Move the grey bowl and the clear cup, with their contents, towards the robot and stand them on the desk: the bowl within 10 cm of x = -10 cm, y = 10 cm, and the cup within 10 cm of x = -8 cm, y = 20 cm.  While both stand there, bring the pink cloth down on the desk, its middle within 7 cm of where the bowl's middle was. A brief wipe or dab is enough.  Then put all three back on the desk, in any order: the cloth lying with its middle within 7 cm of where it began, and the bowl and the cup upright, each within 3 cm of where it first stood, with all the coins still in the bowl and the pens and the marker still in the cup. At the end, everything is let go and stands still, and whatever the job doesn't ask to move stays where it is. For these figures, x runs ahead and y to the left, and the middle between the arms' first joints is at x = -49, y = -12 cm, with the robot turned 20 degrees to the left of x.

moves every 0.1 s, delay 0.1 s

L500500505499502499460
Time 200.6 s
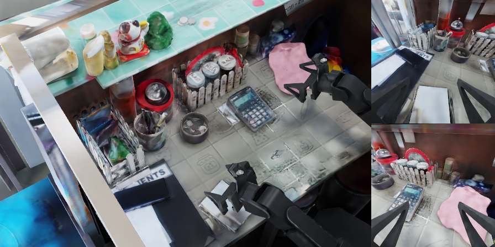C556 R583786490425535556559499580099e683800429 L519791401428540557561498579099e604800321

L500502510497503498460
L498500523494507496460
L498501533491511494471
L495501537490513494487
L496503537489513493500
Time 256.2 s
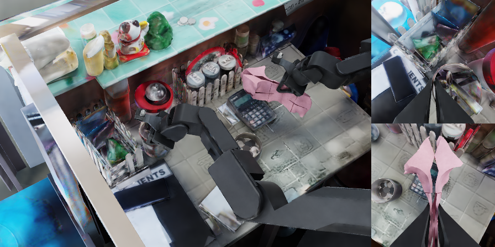C556 R572787477455586524548500588012e660753496 L470793433442581510519502598007e535750365

R523501515501510499490 L498500510
R523498519500515501490 L496500511
R518500514501510500490 L497500509
R518506517500510499490 L498501508
R518508523500515500490e509496503 L498502508
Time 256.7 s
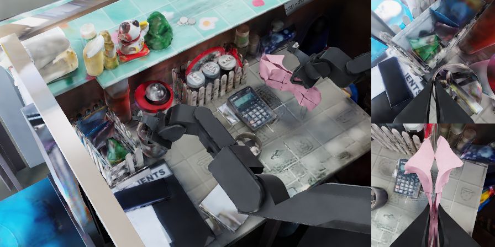C556 R583788486462586534566500575011e666750498 L468796435442581509518502598007e536749368

R515507520500512500490e507495503 L499502506
R510509524501508499490 L502502505
R505512531501509499490 L502501504
R509517540500513499490 L502501504
R508513531500511499490 L502501504
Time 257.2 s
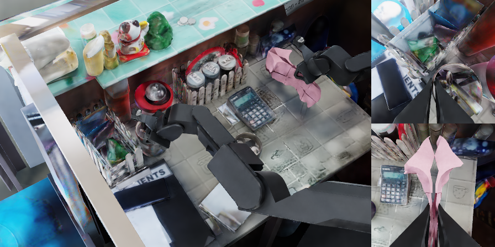C556 R588792495467586540577500564011e670750498 L467796436442581510518501598007e536749369

R505513529499510499490 L502501504
R500515532500510499490 L502501504
R500520539500513499490 L502500503
R499517525499509499490e498514492 L502500502
R497520519498507500490e496518489
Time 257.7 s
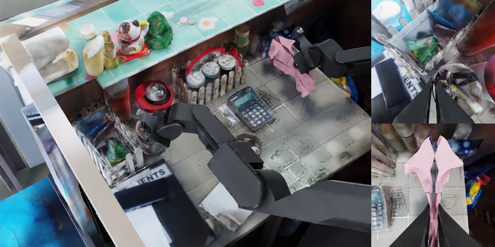C556 R591798511475585546586498550011e672754497 L467796436442581510518501598007e536748370

R496524519498507501490
R498524519498508500490
R498523512498505499490
R496522506
R497523503
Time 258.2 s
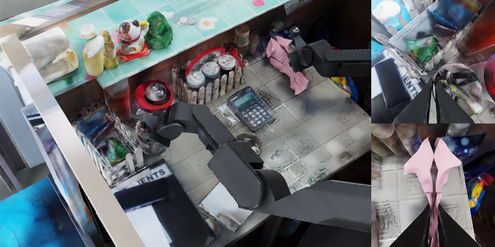C556 R589806519477585548590499544011e671760493 L467796436442581510518501598007e536748370

R501525501498502498490
R502520499497501498490
R498514498
R497509501
R498511500
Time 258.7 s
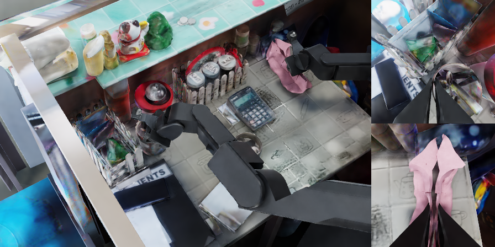C556 R589812521478585547590499544011e671763491 L467796436442581510518501598007e536748370

R498512499
R497512498
R497510499
R498509497
R499509497
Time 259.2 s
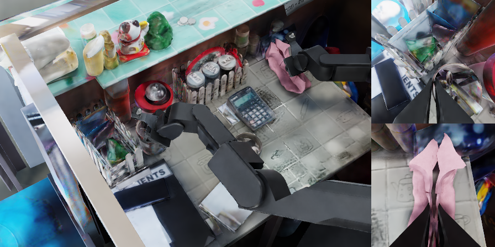C556 R589815522478585548590499544011e670764490 L467796437442581510518501598007e536748370

R500508496
R500508496
R500508496
R500508496
R500507496
R501506497
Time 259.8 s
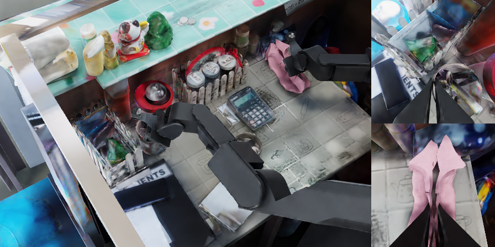C556 R588815522478585547590500543011e670764490 L467796437442581510518501598007e536748370

R501506497
R501506496
R501505497
R501505497
R501506497
R501505497
R501505497
R501506497
R501506497
R501505497499500499540 L500500500500500500519
R501505497499500499540 L500500500500500500519
R501505497499500499540 L500500500500500500516
R502503499500500499540
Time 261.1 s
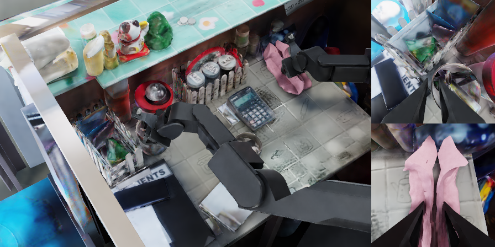C556 R588816521478586547590500543044e669765490 L467796437442581510519501598023e536748370

R503503500500500499540
R503503500500500499536
R503503499500500499520
R503503500500501499508
R504503500
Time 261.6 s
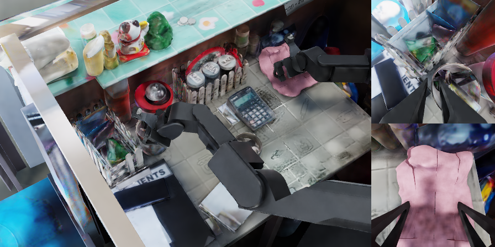C556 R587816521477586547590500543097e669765489 L467796437442581510519501598024e536748370

R503503500
R503502500
R503496500 L505493499
R502490500 L509486498
R500476498 L521473498500502502500
R497463498 L528466492499503502500
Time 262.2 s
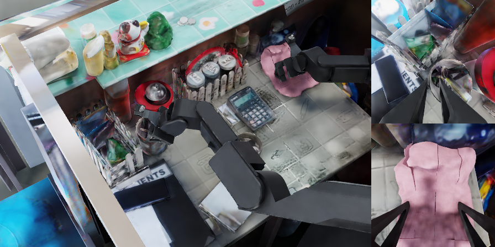C556 R589816520480587545591499541097e669764490 L472792437444582510517500598024e536749368

R494454496505492504500 L533473496500512502500
R489446495509486508500 L534482500501519503500
R491447490509484509500 L537492498500521502500
R492452487508485508500 L539498495499520501500
R492461489506489507500 L540498496499520501500
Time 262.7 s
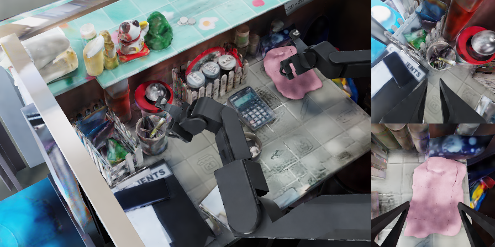C556 R590804514472585546584498554098e674758494 L487783435447582522538500592024e532751354

R493469492505492506500 L541498498500520500500
R495477498504495504500 L526500497500513500500
R497481502503498503500 L526504497499511500500
R497483505503499503500 L532506497499512500500
R495482505503499504500 L538509497499513499500
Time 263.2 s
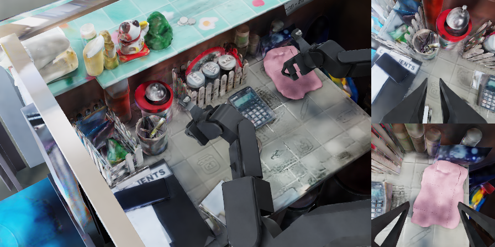C556 R589799511466583545579499561098e677756495 L502781435453581535560500580024e532754345

R496482505503499504500 L540512497498513499500
R496482505503499504500 L539511498498513500500
R497486504502500503500 L540511499499513500500
R496489504 L526510497499508500500
R496492503 L526510497499508500500e500500494
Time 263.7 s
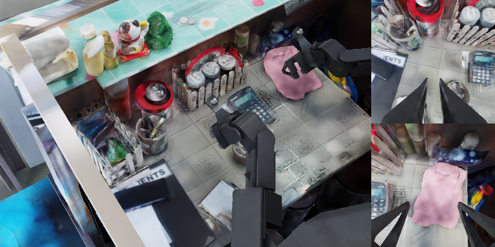C556 R589796511465582546579499562098e677755495 L520785435462582543575500566024e534757340

R498495502 L530510498499510500500e500499494
R499498501 L539512498498513500500
L526507498499508500500
L528511497498508500500
L532511498499510500500
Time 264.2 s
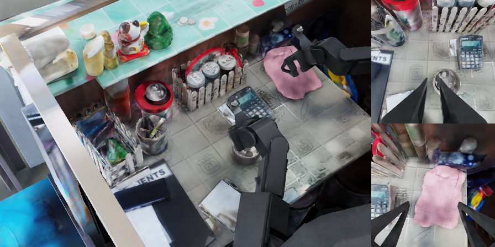C556 R588795512464581547579500562098e677755496 L534789436470582548584500554024e535759339

L540513499499513500500
L529511498499509499500
L523510500499507500500
L521510503500506501500
L525513503499506500500
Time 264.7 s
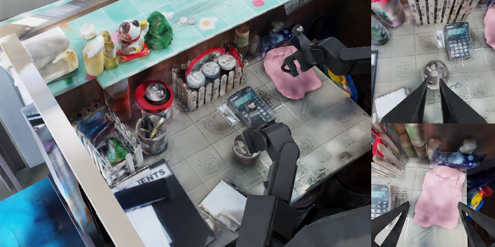C556 R588795512464581547579500562098e677755496 L545792436476583551591501542024e536761339

L525513503499506499500
L522508505500506499500
L516505503500504500500
L513506504
L513507505
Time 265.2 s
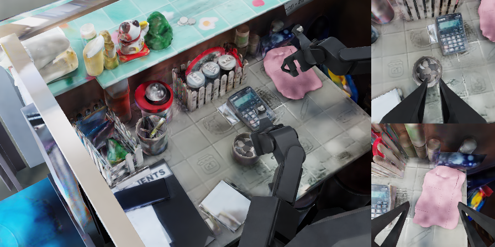C556 R588795512464581547579500562098e677755496 L552796436479583551593501536024e538763340

L513508505
L511509504
L510510504
L509510504
L506508502
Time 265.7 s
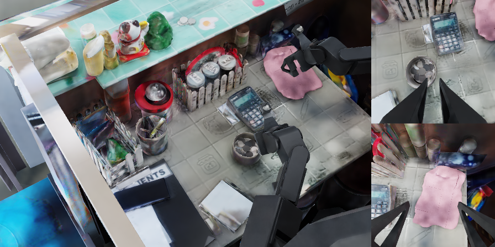C556 R588795512464581547579500562098e677755496 L555798438480583553594501535024e539765342

L504506501
L503505501
L503505501
L503505501
L503504501
L502503500
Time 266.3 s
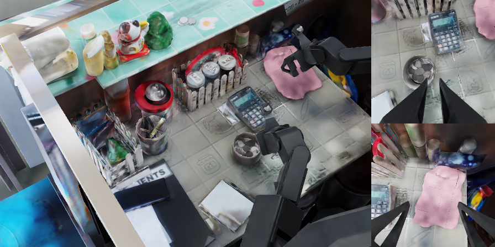C556 R588795512464581547579500562098e677755496 L556799438480583552594501534024e539765342

hold
hold
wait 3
L499505504500500500512
L498510507500500500512
L499516509500500499508
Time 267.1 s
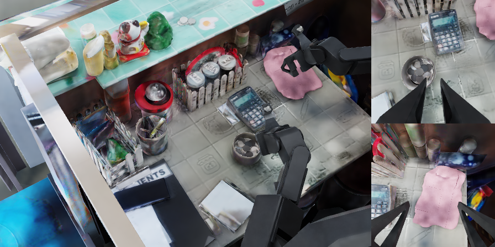C556 R588795512464581547579500562098e677755496 L556800439480583552594501535031e540766343

L500516509
L499515507
L499511507
L499509505
L501508504
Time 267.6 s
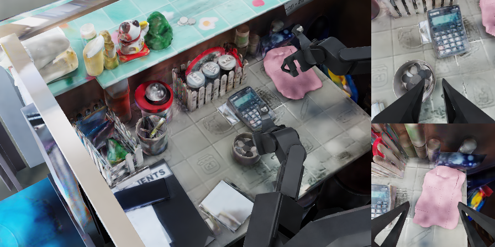C556 R588795512464581547579500562098e677755496 L555806443479582553594502535035e542768345

L501507504
L501507505
L501507505
L501506503
L502503501
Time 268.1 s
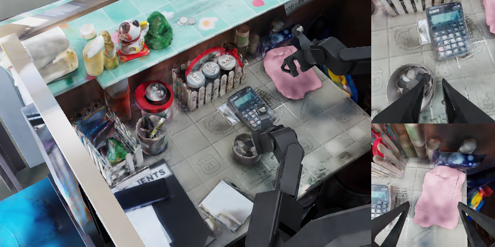C556 R588795512464581547579500562098e677755496 L554809445479582553594502535035e543769347

L502501501
L503500501
L502500501
L503500501
hold
hold
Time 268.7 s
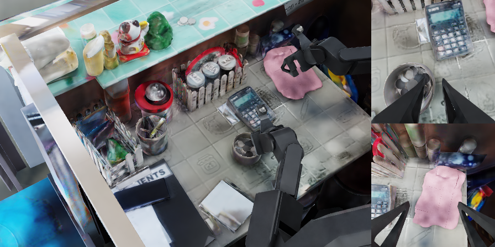C556 R588795512464581547579500562098e677755496 L555810445480583552594501535035e543769347

hold
hold
L500500500500500500465
L500499500500500500465
L500500500500500500478
L500499500500500500492
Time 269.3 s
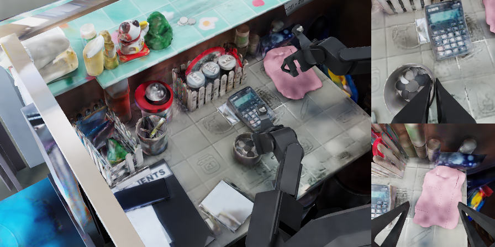C556 R588795512464581547579500562098e677755496 L555810445480583553594501535009e543769347

L500500500499500500492
L500500500500500500492
L499492501
L498486500
L486481506
L473476514
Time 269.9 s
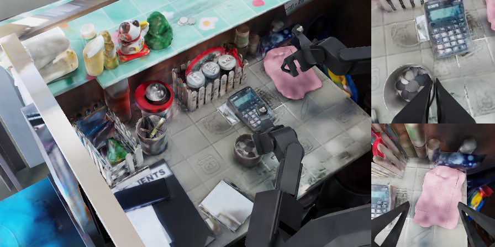C556 R588795512464581547579500562098e677755496 L556810444482584550594500534009e543769347

L466475514503499503492
L458481515503497503492
L460489516502498502492
L456493515501497502492
L454489518502497502492
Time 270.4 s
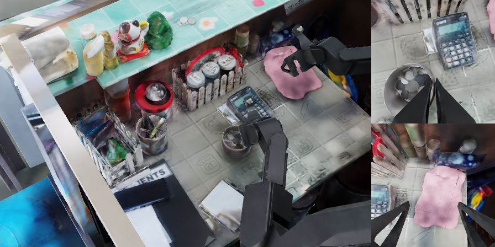C556 R588795512464581547579500562098e677755496 L544807450483585551595500532009e539763350

L455487520502497502492
L457487520502497502492
L457488519502498502492e496489515
L459490517502498502492e497490514
L462491516502497501492
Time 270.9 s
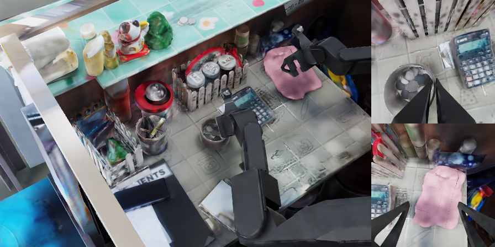C556 R588795512464581547579500562098e677755496 L529807458482584551595500532009e537758355

L471489511502497502492
L477491511502497502492
L483495511
L485497512
L485495509
